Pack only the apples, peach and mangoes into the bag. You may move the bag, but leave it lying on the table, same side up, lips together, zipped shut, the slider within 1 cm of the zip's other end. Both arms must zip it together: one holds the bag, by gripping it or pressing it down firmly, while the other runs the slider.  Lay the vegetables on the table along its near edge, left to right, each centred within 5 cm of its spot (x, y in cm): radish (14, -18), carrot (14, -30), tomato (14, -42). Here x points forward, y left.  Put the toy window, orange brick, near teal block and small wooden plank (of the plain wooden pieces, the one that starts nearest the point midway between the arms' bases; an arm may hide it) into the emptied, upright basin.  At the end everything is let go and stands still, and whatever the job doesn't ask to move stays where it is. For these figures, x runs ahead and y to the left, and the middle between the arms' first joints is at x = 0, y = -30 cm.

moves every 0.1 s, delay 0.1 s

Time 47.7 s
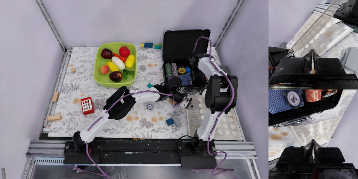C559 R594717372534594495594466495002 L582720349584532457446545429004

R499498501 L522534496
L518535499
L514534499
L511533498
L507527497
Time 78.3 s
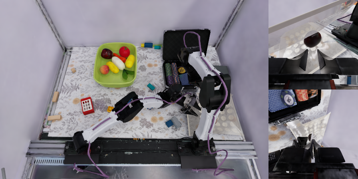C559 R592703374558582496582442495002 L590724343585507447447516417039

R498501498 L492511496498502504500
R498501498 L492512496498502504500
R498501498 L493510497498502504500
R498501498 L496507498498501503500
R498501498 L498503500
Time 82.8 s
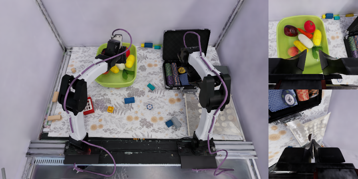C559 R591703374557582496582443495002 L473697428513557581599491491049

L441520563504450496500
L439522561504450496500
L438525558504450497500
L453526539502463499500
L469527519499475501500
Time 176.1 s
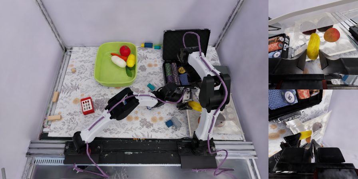C559 R591703373557582495582443496002 L584725357597520483480513403048

L523501502503490495500
L522500502503489494500
L520497504502489494500
L517493506502489493500
L512493506501491494500
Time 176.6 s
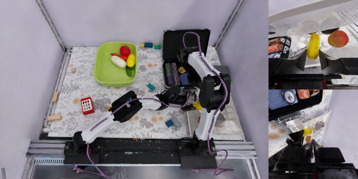C559 R591703373557582495582443496002 L590727357598518492488517402048

L511493507501491494500
L511494506501491495500
L513495506501491495500
L513496504501491495500
L510496502501493495500
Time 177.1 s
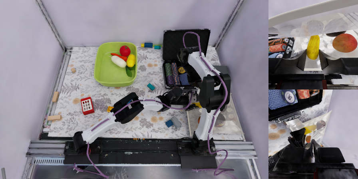C559 R591703373557582495582443496002 L593727360599515500497519402048

L507497501500494496500
L504496500500496496500
L503496500499497497500
L503496500499497497500
L503496500500497497500
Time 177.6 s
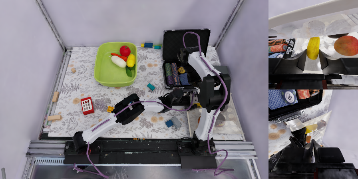C559 R591703373557582495582443496002 L595727360599514503501520402048

L503496500500498497500
L502497500
L501497500
L501497500
L500497500
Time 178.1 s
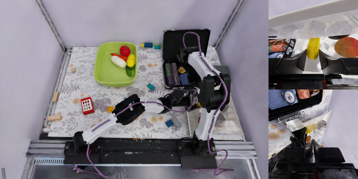C559 R591703373557582495582443496002 L595727360599512506503519402048

hold
hold
hold
L500499499500501500516
L500499499500501500516
L500499499500501500512
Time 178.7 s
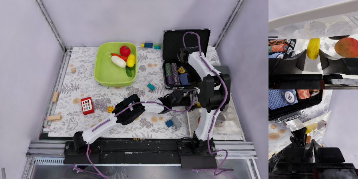C559 R591703373557582495582443496002 L595727360599511506504519402057

hold
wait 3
L496499501500502501500
L492498501501504501500
L481496501502509502500
L471495501503513503500
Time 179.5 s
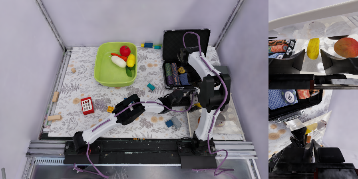C559 R591703373557582495582443496002 L595727359599511504502519402063

L462491503504516503500
L460476507506517501500
L458473508507518501500
L457470504509519502500
L456470500509520503500
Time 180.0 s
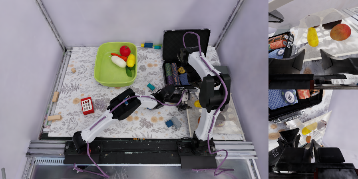C559 R591703373557582495582443496002 L583728362598516489486520403063

L454472499510521504500
L453474499509520505500
L451479499508518506500
L445481498505514510500
L440480497503511513500
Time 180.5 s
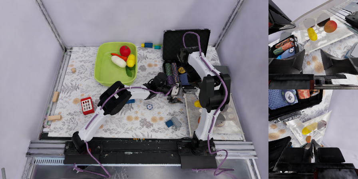C559 R591703373557582495582443497002 L569718365594521473467529410063

L433474497499503518500
L427468499496495521500
L425471505489485524500
L426477513485476525500
L433490523480469525500
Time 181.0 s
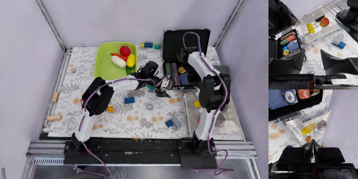C559 R591703373557582495582443497002 L549704368590535475466524409063

L437504527475465525500
L442511530472462523500
L446511531471460521500
L448503532473459517500
L451493533475458514500
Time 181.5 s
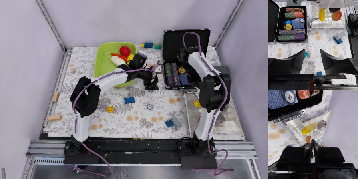C559 R591703373557582495582443497002 L530703380585552501503496400063

L453484535478457510500
L454480536479456509500
L454481536480456507500
L453483535480456507500
L452487535480455505500
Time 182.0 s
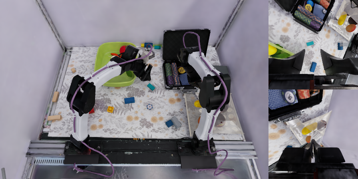C559 R591703373557582495582443497002 L515700395573563526551476418063

L452493534480455505500
L451500534480454504500
L451506535480454504500
L451514535480453504500
L451519535480453504500
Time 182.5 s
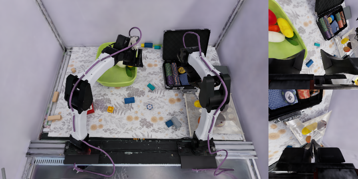C559 R591703373557582495582443497002 L501692410554569548583464458063

L450523534481452503500
L450523533483452502500
L450527532485451501500
L450530532486451501500
L450535532488451501500
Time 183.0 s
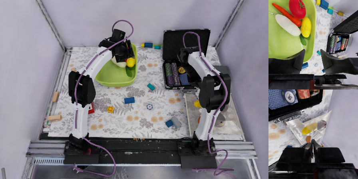C559 R591703373557582495582443497002 L487696424527577558590459512063

L450539531489451501500
L449542530490450501500
L448543529491450502500
L458532518493462503500
L468523505494475504500
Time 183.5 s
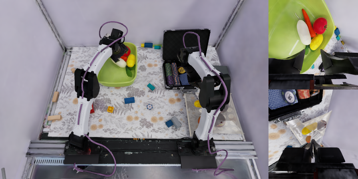C559 R591703373557582495582443497002 L474707438498581559568458560063

L477514493494486505500
L482506492496492505500
L484505493496495505500
L485505493496496505500
L488504493497497504500
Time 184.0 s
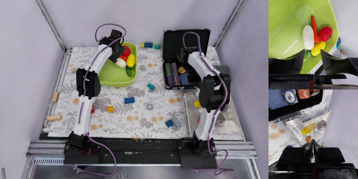C559 R591703373557582495582443497002 L469711439489582556559460570063

L492503495498498503500
L496501497
L497501497
L499501498
hold
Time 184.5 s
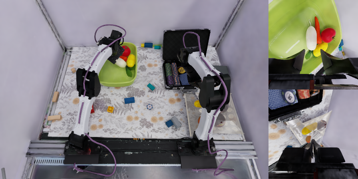C559 R591703373557582495582443497002 L467711438485583554558464573063

hold
hold
L501497500
L501496501
L501496501
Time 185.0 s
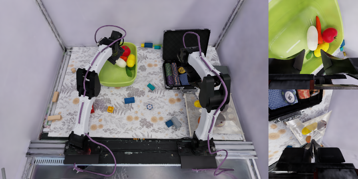C559 R591703373557582495582443497002 L467712437485584553559465573063

L501496501
L501496501
L501496501
L501496501
L501496501
L501496501
L501496501
L501496501
L501497501
L501498501
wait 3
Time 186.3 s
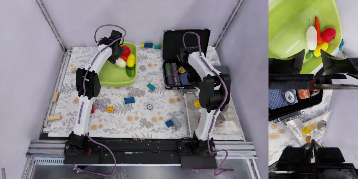C559 R591703373557582495582443497002 L467711438485583554558464573063

hold
L500514506501500504512
L500527511503499507512
L499535514504498509509
L496543515502498510500
L497543515501499509500
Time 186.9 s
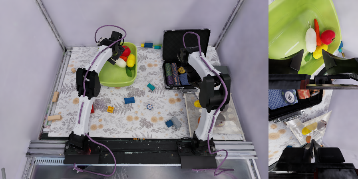C559 R591703373557582495582443497002 L466713440482581556558462572075

L500545514500500508500
L501542509498500507500
L501539507497501506500
L501535506498501505500
L501531507498501505500
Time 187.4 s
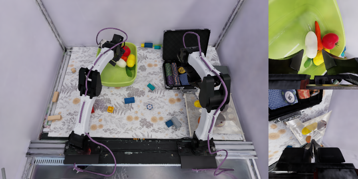C559 R591703373557582495582443497002 L465720444479579557558463572075

L502531507499501505500
L501533506498501505500
L500534506497500505500
L500533506497500505500
L500530505497500505500
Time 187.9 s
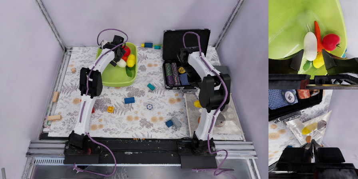C559 R591703373557582495582443497002 L466723446480578559558462572075

L498528501497500505500
L498524499497500505500
L498523499497500505500
L498523499497500505500
L498523499497500505500
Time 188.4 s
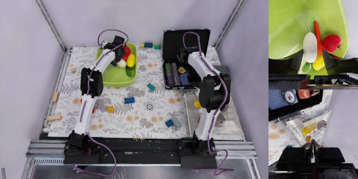C559 R591703373557582495582443497002 L466725447479578558558462572075

L498521499497501505500
L500517499498501504500
L501507500
L501504499
L501504499
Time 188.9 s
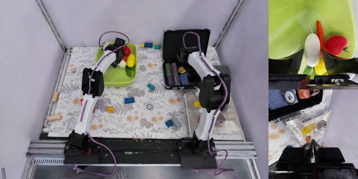C559 R591703373557582495582443497002 L465729447476578557560466572075

L502504499
L502504499
L501504498
L501504498
L501504498
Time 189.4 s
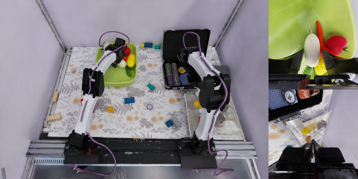C559 R591703373557582495582443497002 L465729447476578558560466572075

L501504498
L501503498
L501503498
L501503498
L501503498
L500503498
L500503498
L501503498
L500503498
L501503498499500499473
L500503498499500499473
L500503497498500500480
L498505494497500500495
L498505494497500500495
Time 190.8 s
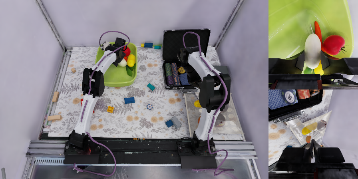C559 R591703373557582495582443497002 L466729448476577559560464571054

L498505495497500500495
L498505495497500500505
L498504495
L498496493
L497489489
L496470478
L495451468
L498431456
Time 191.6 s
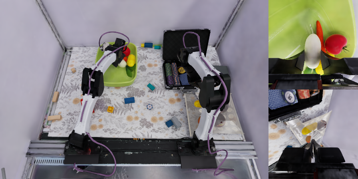C559 R591703373557582495582443497002 L465730443476580555560468574054

L504404457506500499500
L507388455511502497500
L509378457516504495500
L507394451514514494500
L506414446511524494500
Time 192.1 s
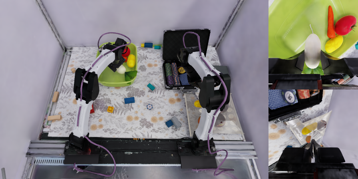C559 R591703373557582495582443497002 L467713420476585546565479573054

L506440446507534494500
L510455452506541494500
L515463459508545492500
L518465462510547491500
L518467462512549490500
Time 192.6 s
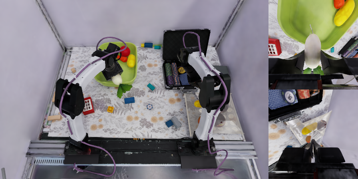C559 R591703373557582495582443497002 L467704392498591540587482545054

L519466463514550488500
L519469463516551487500
L519472462517552486500
L519476462518553485500
L520479462519554484500
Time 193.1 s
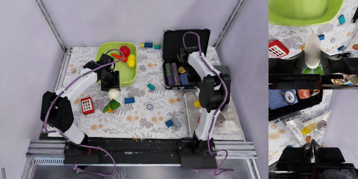C559 R591703373557582495582443497002 L468705369527592527596473494054

L520482462519554483500
L519486461519554482500
L519493459518553482500
L518501456517552482500
L517514457516547483500
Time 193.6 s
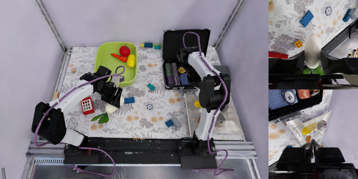C559 R591703373557582495582443497002 L471710348550587504572461442054

L516524460515542484500
L516528476515531485500
L519527492516522485500
L522523510517513485500
L523522520517508486500
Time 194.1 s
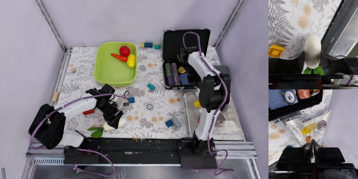C559 R591703373557582495582443497002 L470726327552583480540456420054

L523510525515504487500
L523499526515503487500
L521492527515502488500
L518492524513502490500
L516492523513502491500
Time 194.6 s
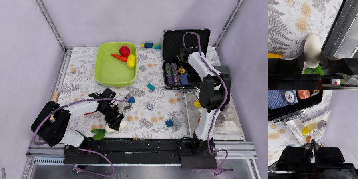C559 R591703373557582495582443497002 L472732327555581481535456417054

L515492522512502492500
L515492521512501492500
L514493520511501493500
L511493516509501494500
L508494512506500496500
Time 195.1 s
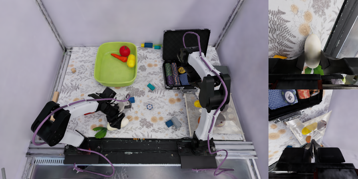C559 R591703373557582495582443497002 L474732330558580485533460414054

L505494508504500497500
L503495505503500498500
L502495503
L501496502
L500497501
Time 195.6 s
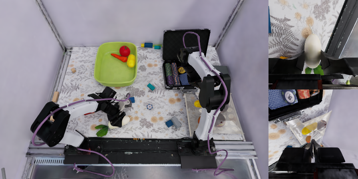C559 R591703373557582495582443497002 L476731332561579489531463412054

hold
hold
hold
L500499500499499501522
L500500500499499501522
L500499500499499501518
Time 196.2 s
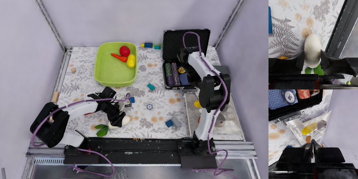C559 R591703373557582495582443497002 L476731332561579489531464412065

hold
hold
hold
hold
L497494500
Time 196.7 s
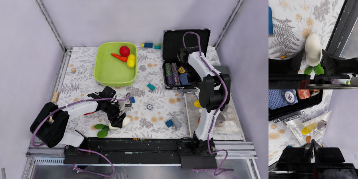C559 R591703373557582495582443497002 L476730333561579489531464412075

L496487500
L491469502
L487455503
L486445513501495500500
L485444519500490500500
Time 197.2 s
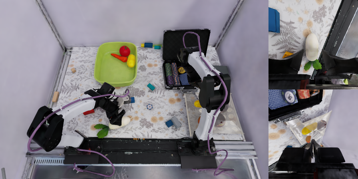C559 R591703373557582495582443497002 L475720335561579491532465412075

L490454534498482501500
L495464547498475502500
L503476561498471502500
L508486570497469502500
L511492577498468501500
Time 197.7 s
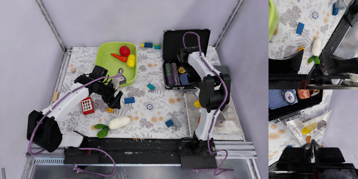C559 R591703373557582495582443497002 L474701352562578509552468420075

L512492584501467500500
L513490588504467499500
L513489591505467498500
L510492593506468498500
L507495593506468497500
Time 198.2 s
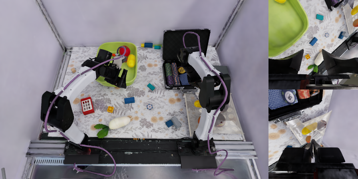C559 R591703373557582495582443497002 L478697380554579530577469444075

L504503593506469497500
L502507593506469496500
L502517591507470496500
L501525590508471495500
L500533587508472495500
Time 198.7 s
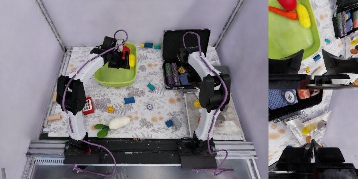C559 R591703373557582495582443497002 L481700411542576550591469471075

L500537586509472494500
L498524565509479495500
L496511543508486497500
L495497524507492498500
L497488519508495498500
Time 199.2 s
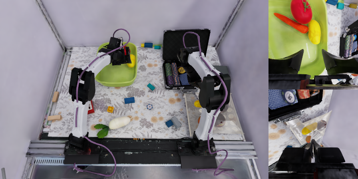C559 R591703373557582495582443497002 L481713430531574560594468492075

L497490517507496498500
L497493515506496498500
L497495512505497499500
L497497509504498499500
L498499505
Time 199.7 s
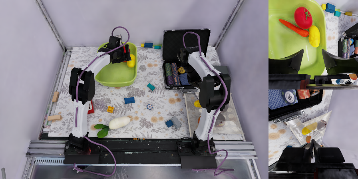C559 R591703373557582495582443497002 L480711434530570565594467493075

L499501502
L500504499
L500505497
L500505497
L500505497
L500505497
L500505497
L500505497
L500504497
L500505497
L500504497
L500504497
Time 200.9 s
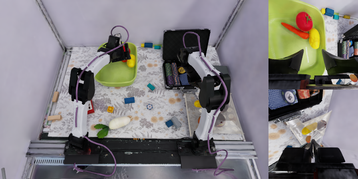C559 R591703373557582495582443497002 L480710436529568567594466493075

L500503498
L500502498
hold
hold
hold
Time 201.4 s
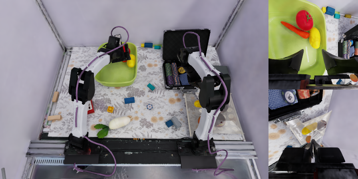C559 R591703373557582495582443497002 L480711435529569566594466494075

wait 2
L507512504
L513524508
L513525509
L514528512
L517519513
L518506514505500498500
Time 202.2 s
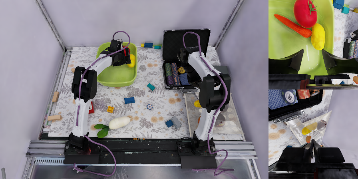C559 R591703373557582495582443497002 L480722435528573562595468495075

L517501516506500498500
L515498517507499498500
L513498517507499498500
L511496515506499498500
L510496514505499499500
